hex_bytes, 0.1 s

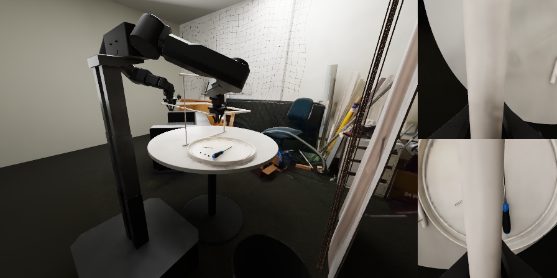R 53 205 981, 4 99 10, 74 3 -67, 20. L -302 176 1291, 2 100 8, 75 3 -66, 24. Camera 409, 0 31 95, 100 0 0

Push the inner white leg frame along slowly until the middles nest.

8077FD7CB7E47FC804CE47FE7F58367E77FF7EDC23
